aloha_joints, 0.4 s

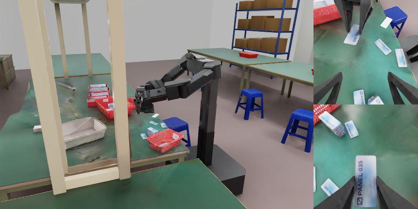R joints -47 18 50 -75 -50 25 58, 522 6 121, 26 61 -75, 91 -42 -3, 34. L joints 79 -29 -92 47 28 -77 19, 519 145 162, -16 -73 -66, -98 20 1, 75. Camera 982 1690 807, -32 -88 -34, -94 34 0
[1.379, -0.506, -1.601, 0.816, 0.496, -1.352, 0.323, 0.75, -0.824, 0.316, 0.867, -1.313, -0.879, 0.442, 1.017, 0.34]

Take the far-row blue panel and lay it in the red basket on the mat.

[1.393, -0.435, -1.625, 0.769, 0.416, -1.348, 0.441, 0.76, -0.854, 0.287, 0.890, -1.309, -0.875, 0.505, 1.004, 0.24]
